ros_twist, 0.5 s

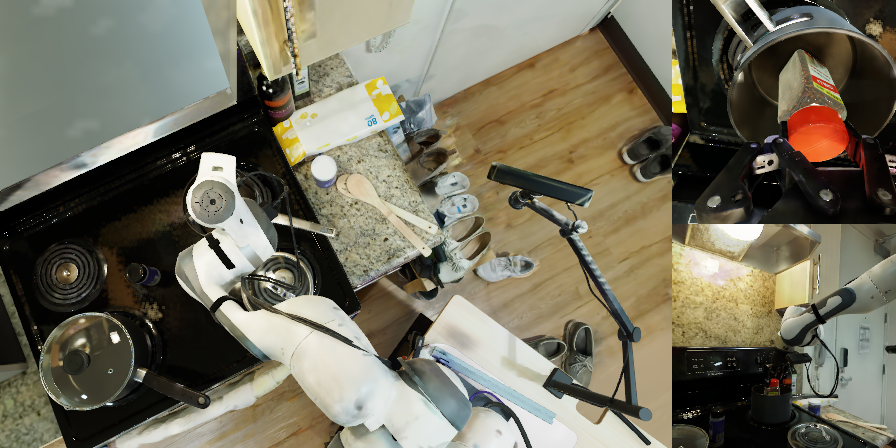R 732 -133 198, 34 -7 -94, 21 98 0, 56. Camera 356 -84 1223, 12 -16 -98, -80 -60 0

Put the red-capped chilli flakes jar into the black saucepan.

twist: {linear: {x: -0.001, y: 0.000, z: 0.000}, angular: {x: 0.01, y: 0.00, z: -0.01}}
gripper: {position: 0.088}
